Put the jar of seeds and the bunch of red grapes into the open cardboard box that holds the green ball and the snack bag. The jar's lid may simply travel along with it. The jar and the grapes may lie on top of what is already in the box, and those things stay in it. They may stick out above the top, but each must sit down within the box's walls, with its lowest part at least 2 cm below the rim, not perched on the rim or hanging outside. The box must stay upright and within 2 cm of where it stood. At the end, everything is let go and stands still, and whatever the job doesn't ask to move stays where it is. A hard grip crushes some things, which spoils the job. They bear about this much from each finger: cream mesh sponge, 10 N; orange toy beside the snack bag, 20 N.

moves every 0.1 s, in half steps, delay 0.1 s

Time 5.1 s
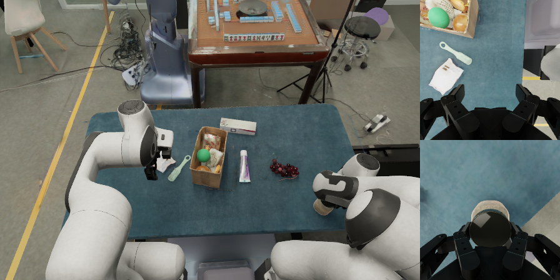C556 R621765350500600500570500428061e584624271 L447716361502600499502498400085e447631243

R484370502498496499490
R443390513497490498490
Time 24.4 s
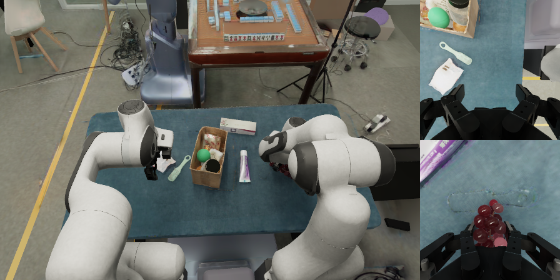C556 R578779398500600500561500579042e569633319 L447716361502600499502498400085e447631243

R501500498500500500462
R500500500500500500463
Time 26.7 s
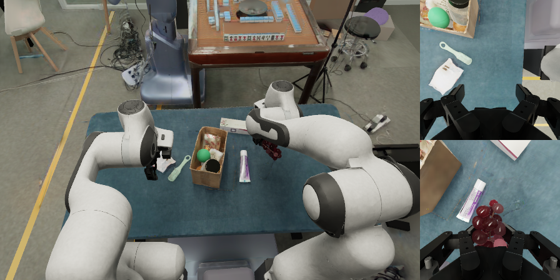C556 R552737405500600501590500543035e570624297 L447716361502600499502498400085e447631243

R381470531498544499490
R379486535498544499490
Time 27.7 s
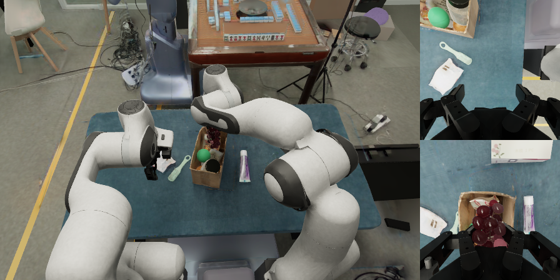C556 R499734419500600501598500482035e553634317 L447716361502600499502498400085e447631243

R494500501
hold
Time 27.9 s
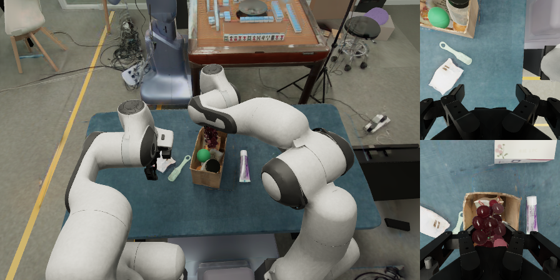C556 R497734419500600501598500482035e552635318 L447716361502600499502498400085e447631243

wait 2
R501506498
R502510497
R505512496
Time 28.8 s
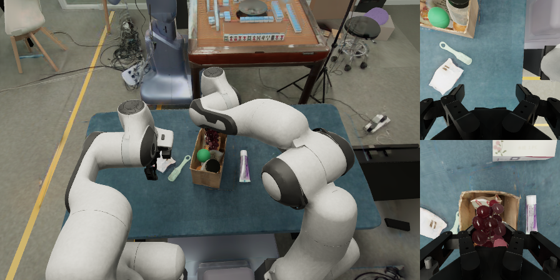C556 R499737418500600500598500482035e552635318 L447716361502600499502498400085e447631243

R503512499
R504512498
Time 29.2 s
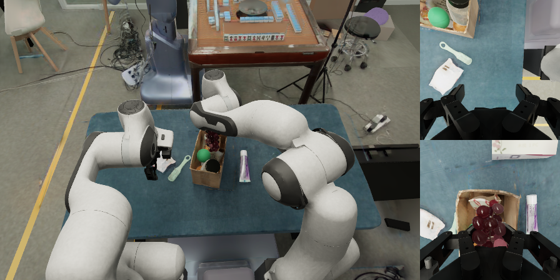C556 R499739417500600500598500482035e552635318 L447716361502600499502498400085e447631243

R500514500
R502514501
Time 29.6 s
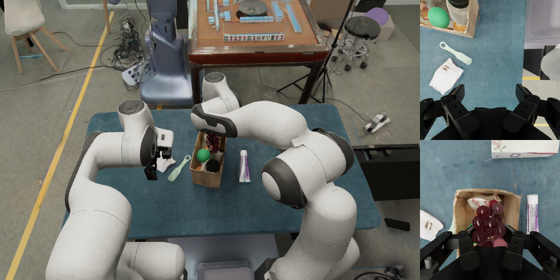C556 R500741417500600500598500482035e552635318 L447716361502600499502498400085e447631243

R499516502
R499514502
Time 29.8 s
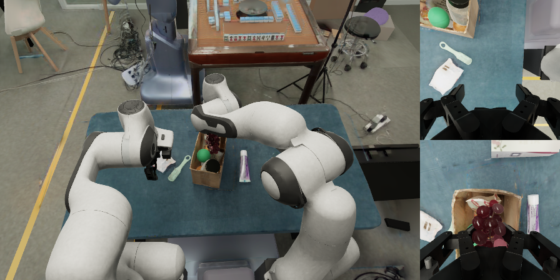C556 R500743417500600500598500482035e552635319 L447716361502600499502498400085e447631243

R499514502
R499516502
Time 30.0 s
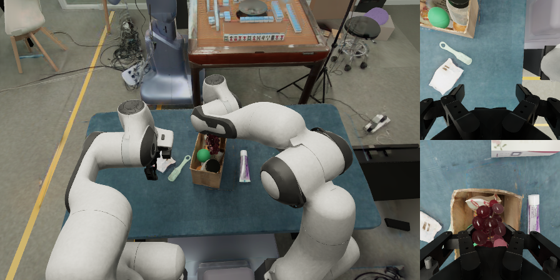C556 R500744417500600500598500482035e552636319 L447716361502600499502498400085e447631243

R499516502
R499514502
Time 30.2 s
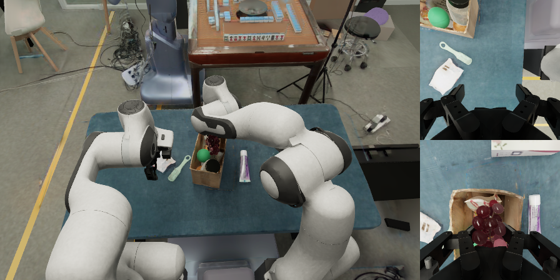C556 R500745417500600500598500482035e551636320 L447716361502600499502498400085e447631243

R498514503
R499514502
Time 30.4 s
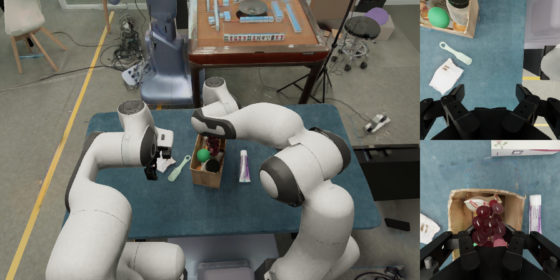C556 R500747417500600500598500482035e551636320 L447716361502600499502498400085e447631243

R499516502
R499516502
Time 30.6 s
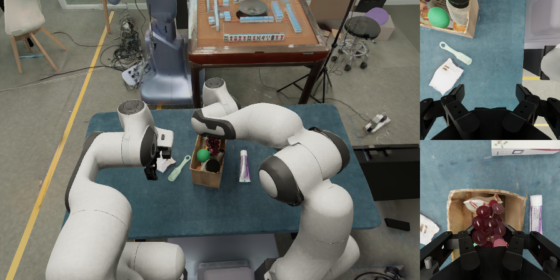C556 R500748417500600500598500482035e551637320 L447716361502600499502498400085e447631243

R499516502
R499514502
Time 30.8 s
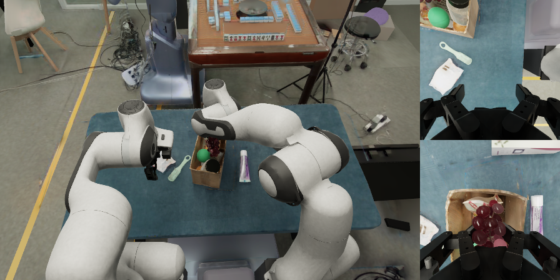C556 R500749417500600500598500483035e551637321 L447716361502600499502498400085e447631243

R500520500
R500500500
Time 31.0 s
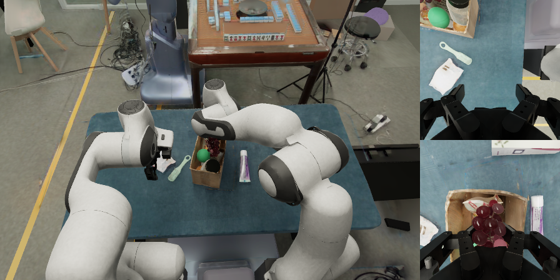C556 R500749417500600500598500483035e551637321 L447716361502600499502498400085e447631243

R500500500
hold
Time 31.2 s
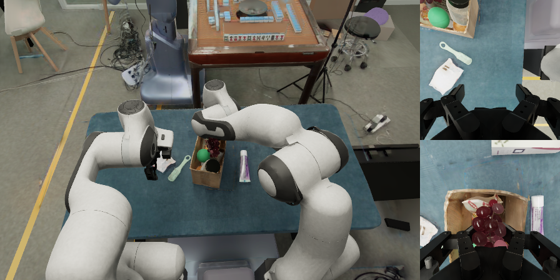C556 R500750417500600501598500483035e551637321 L447716361502600499502498400085e447631243

hold
hold
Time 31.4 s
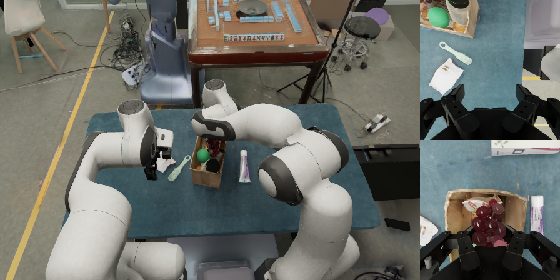C556 R500749417500600501598500482035e551637321 L447716361502600499502498400085e447631243

hold
R500502500500500500538
R500502500500500500538
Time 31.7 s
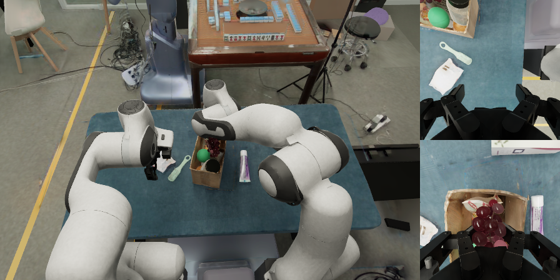C556 R500750417500600500598500482035e551637321 L447716361502600499502498400085e447631243

R500500500500500500538
R499500502500500500530
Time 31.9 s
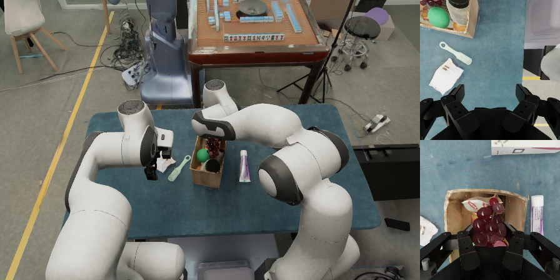C556 R500750417500600500598500482047e551637321 L447716361502600499502498400085e447631243

R499500502500500500521
R500500500500500500513
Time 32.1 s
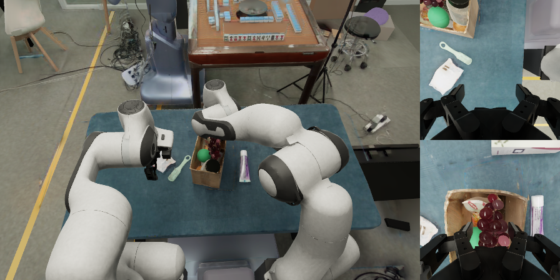C556 R500750417500600500598500482060e551637321 L447716361502600499502498400085e447631243

hold
hold
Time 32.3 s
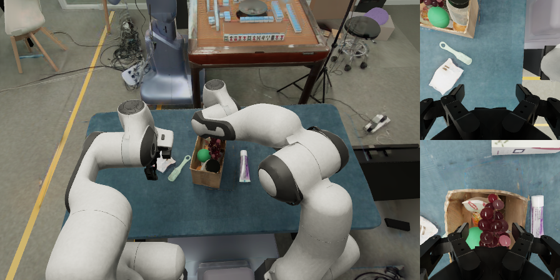C556 R500750417500600500598500482072e551637321 L447716361502600499502498400085e447631243

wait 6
R500474500
R500448500
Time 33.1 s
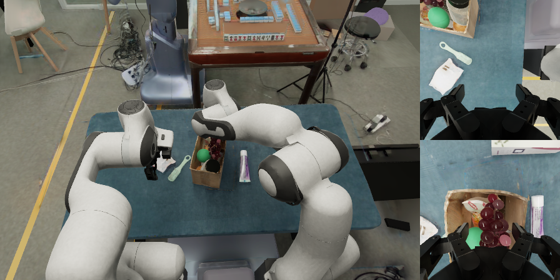C556 R500749417500600500598500482073e551637321 L447716361502600499502498400085e447631243

R498414492
R495402482
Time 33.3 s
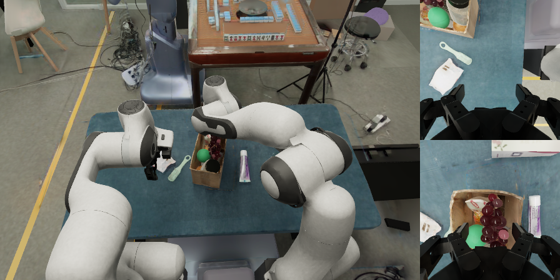C556 R500742417500600501598500483073e552635318 L447716361502600499502498400085e447631243

R487414455
R481430435
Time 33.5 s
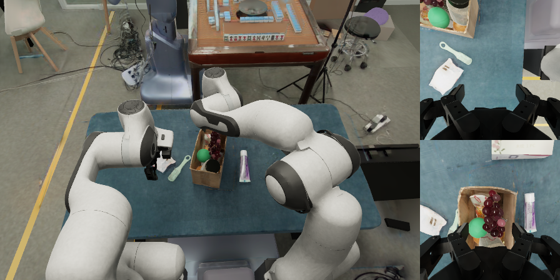C556 R499732415500600501598500483073e554632314 L447716361502600499502498400085e447631243

R479454426
R483464436
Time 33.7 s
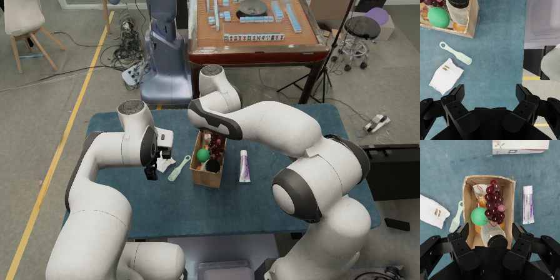C556 R496725407500600500598500483073e556629308 L447716361502600499502498400085e447631243

R489478455
R490484465
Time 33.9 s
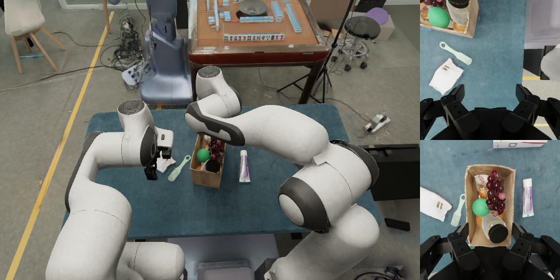C556 R495722401500600501598500483073e558627303 L447716361502600499502498400085e447631243

R495492482
R497496493
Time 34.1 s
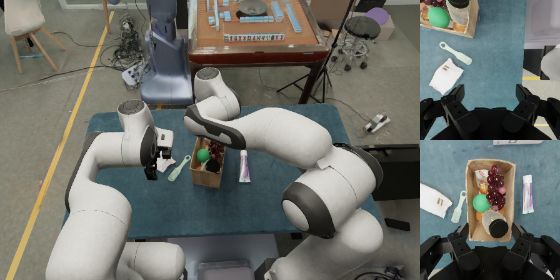C556 R494720398500600501598500483073e558627301 L447716361502600499502498400085e447631243

hold
hold
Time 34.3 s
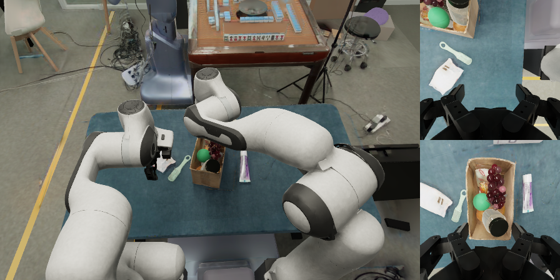C556 R494720398500600501598500483073e559626301 L447716361502600499502498400085e447631243

hold
hold
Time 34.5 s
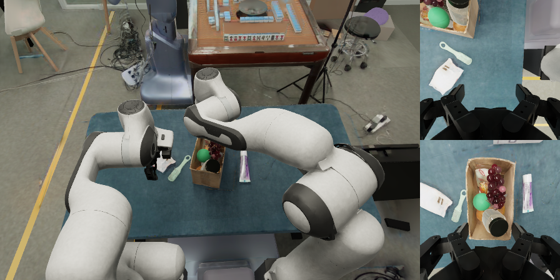C556 R494720398500600501598500483073e559626301 L447716361502600499502498400085e447631243

hold
hold
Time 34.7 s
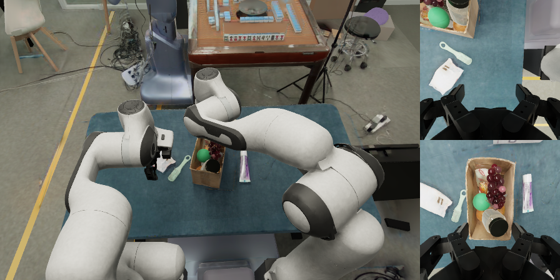C556 R494720398500600501598500483073e559626301 L447716361502600499502498400085e447631243

hold
hold
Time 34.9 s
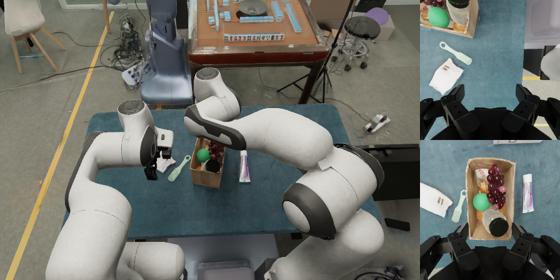C556 R494720398500600501598500482073e559627301 L447716361502600499502498400085e447631243

hold
hold
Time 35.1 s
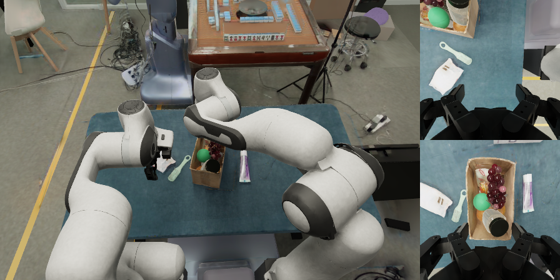C556 R494720398500600500598500482073e559627301 L447716361502600499502498400085e447631243

hold
hold
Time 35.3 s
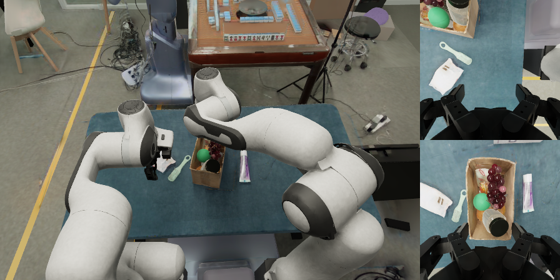C556 R494720398500600500598500482073e559627301 L447716361502600499502498400085e447631243

done
